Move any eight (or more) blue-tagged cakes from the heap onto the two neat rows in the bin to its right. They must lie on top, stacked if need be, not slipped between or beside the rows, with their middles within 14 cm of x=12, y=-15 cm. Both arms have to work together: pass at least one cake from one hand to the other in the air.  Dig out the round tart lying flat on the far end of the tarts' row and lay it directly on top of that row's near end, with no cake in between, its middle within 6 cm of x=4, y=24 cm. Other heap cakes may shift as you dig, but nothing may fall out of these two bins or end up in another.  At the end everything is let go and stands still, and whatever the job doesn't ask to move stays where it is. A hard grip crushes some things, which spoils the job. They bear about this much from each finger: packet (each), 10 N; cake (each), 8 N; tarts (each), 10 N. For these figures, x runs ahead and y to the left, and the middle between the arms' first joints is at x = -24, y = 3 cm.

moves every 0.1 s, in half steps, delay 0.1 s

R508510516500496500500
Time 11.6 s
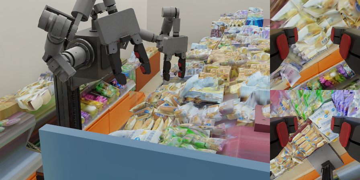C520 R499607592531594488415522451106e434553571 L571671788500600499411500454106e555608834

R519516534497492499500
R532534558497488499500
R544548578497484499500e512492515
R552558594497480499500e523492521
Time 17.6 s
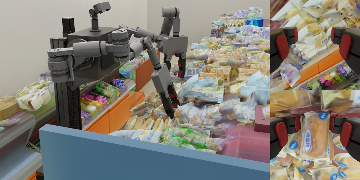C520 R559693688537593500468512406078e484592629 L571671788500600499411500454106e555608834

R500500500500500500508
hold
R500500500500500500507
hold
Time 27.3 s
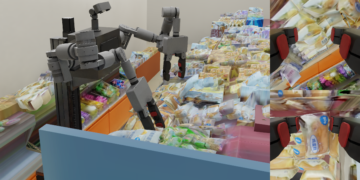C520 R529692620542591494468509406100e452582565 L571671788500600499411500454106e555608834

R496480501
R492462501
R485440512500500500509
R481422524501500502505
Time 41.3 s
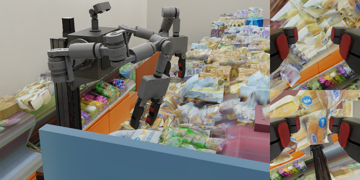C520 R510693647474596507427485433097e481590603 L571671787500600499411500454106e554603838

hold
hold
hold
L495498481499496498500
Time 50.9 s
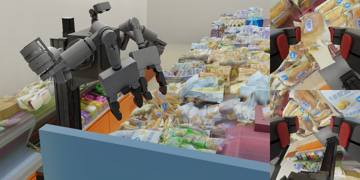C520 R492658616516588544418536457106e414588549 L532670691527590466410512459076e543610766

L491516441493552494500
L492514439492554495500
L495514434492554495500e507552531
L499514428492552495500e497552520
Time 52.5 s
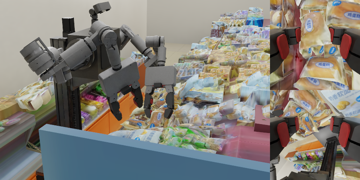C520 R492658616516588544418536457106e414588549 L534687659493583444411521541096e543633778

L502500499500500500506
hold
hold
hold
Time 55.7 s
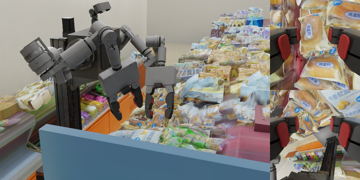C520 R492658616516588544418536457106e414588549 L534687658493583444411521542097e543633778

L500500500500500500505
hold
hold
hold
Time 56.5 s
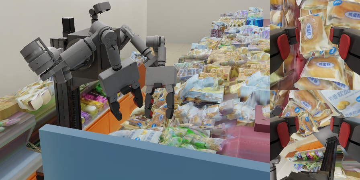C520 R492658616516588544418536457106e414588549 L534687658493583444411521542095e543633778

hold
hold
hold
hold
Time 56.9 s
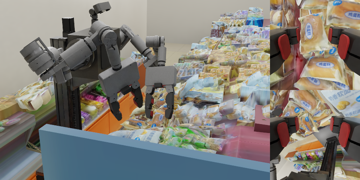C520 R492658616516588544418536457106e414588549 L534687658493583444411521542099e543633778

L500482504500500500505
L500464511
L502442523500498500509
L504426533500498500511
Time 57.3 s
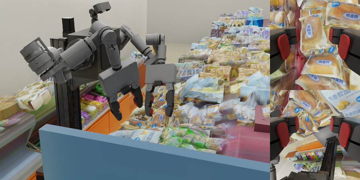C520 R492658616516588544418536457106e414588549 L534680661493583444411521541106e544630778

L503444554505476502500
L503468571509454507500
L509482576510448509500
L513490576512446508500
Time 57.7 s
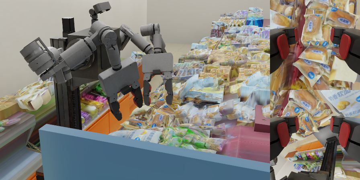C520 R492658616516588544418536457106e414588549 L535671675504585448402514516106e546625777

L518492577510446509500
L523492579510448509500
L525492574510446509500
L526494569511446507500
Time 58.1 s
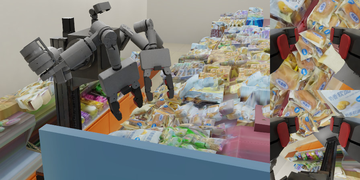C520 R492658616516588544418536457106e414588549 L540670690515590458402508481106e545622774

L528494569512448508500
L530492570510448509500e515452505
L533492571510446509500e521444518
L534490568510446509500
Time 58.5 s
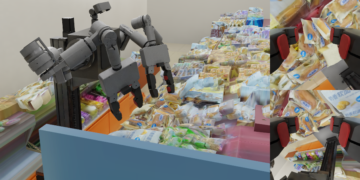C520 R492658616516588544418536457106e414588549 L545668704523594473417504445106e545616772

L538492569510446509500
L543494569512446508500e515458518
L546494566512448508500e519452527
L550494565510448509500
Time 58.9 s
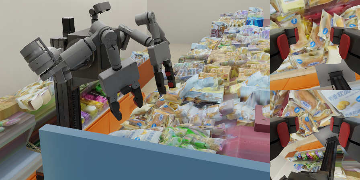C520 R492658616516588544418536457106e414588549 L555667721523597493449506414106e548607774

L547504553507452508500
L541516542507458508500
L531526525505476502500
L519534512502494499500e510516520
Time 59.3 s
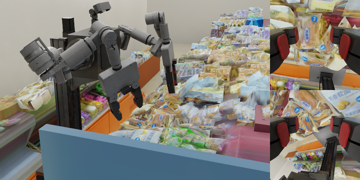C520 R492658616516588544418536457106e414588549 L564669731519598504476509403106e550604778

L508522505e509508518
L501506502
hold
hold
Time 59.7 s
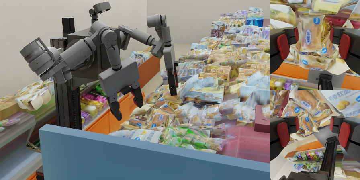C520 R492658616516588544418536457106e414588549 L565673732519598504476509403106e551606780

hold
L502508499
L504514499
L504516500
L504516500
L504516500
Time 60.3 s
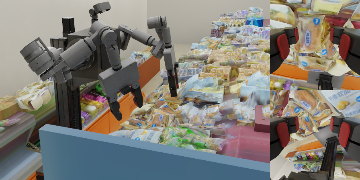C520 R492658616516588544418536457106e414588549 L565675731519598504476509403106e551607780

L504516500502500499500
L504518500e495518491
L504516499e495520491
L504516499
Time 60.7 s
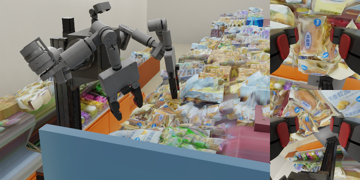C520 R492658616516588544418536457106e414588549 L567679732520598506476510403106e551610780

L504518500502500499500
L504518500
L504516500
L504512500
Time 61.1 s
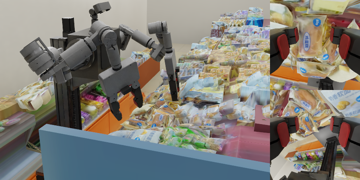C520 R492658616516588544418536457106e414588549 L567682731520598506476511404106e550613780

L503512501
L503512501e493516494
L503512501e493518492
L503512503
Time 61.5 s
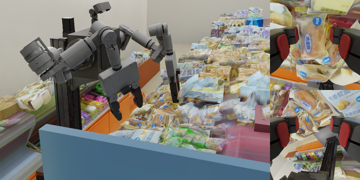C520 R492658616516588544418536457106e414588549 L569685733520598507476512404106e550615781

L502512499
L500508494
L497502491
L498500488
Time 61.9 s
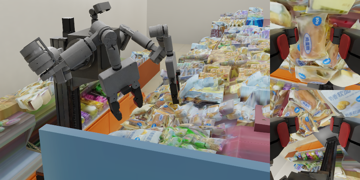C520 R492658616516588544418536457106e414588549 L569687732520598506476511404106e550617780

L497500486
L499504496
L502508506
L504510505
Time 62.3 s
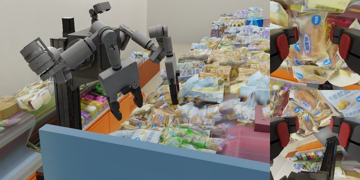C520 R492658616516588544418536457106e414588549 L568687730520598506476511404106e549617779

L503512503
L503512501
L503512501e494514496
L502508499e493510494
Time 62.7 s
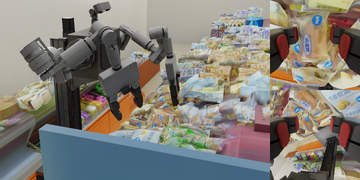C520 R492658616516588544418536457106e414588549 L569690731520598506476511404106e549619780

hold
hold
hold
hold
L502498506503500501488
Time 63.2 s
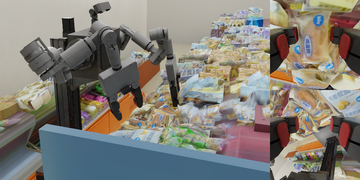C520 R492658616516588544418536457106e414588549 L569691731520598507476511404106e549620780

L502498512502500499488
L501500508500500500485
L501500504500500500484
L500500500500500500507
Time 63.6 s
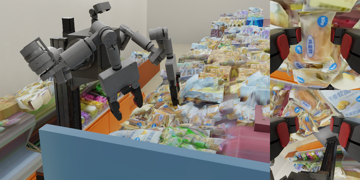C520 R492658616516588544418536457106e414588549 L569690731520598507475512404074e549620780

hold
L500500500500500500509
hold
L500500500500500500508
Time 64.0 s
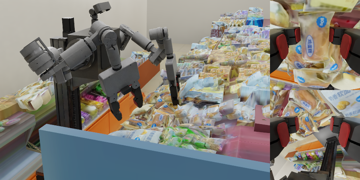C520 R492658616516588544418536457106e414588549 L569690732520598507475512404075e549620780

L500500500500500500505
L500500500500500500507
L500500500500500500506
L500500500500500500505
L500500500500500500505
L500500500500500500505
L500500500500500500505
L500500500500500500505
L500500500500500500506
L500500500500500500507
L500500500500500500507
L496486500500500500508
L490472497500500500507
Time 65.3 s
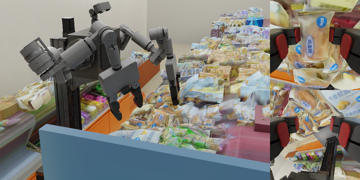C520 R492658616516588544418536457106e414588549 L569690732519598507475512404076e549619779

L481460501
L470452498500500500505
L461442498500500500506
L456434497500500500506e500444483
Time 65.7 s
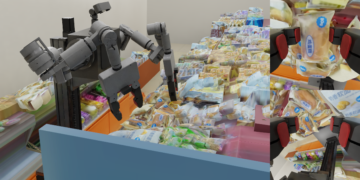C520 R492658616516588544418536457106e414588549 L564682732519598507476512404076e548615777

L466446500500500500506e505442496
L474458499500500500506
L487480499500500500505
L496498500500502500506
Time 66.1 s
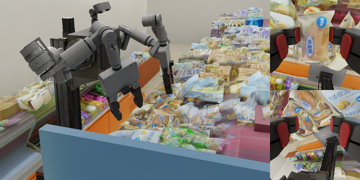C520 R492658616516588544418536457106e414588549 L557671732519598507475512404076e548606774

L500500500500500500507
L500500500500500500507
L500500500500500500507
L490498485497508499506
L479496467495516498506
L464494439490530495505
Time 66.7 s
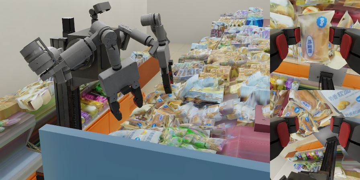C520 R492658616516588544418536457106e414588549 L555670728521598504471510405076e547606773

L453492415486542492505e493490486
L449494397486550490506e489492483
L448494389483554489505
L451494386481556490505
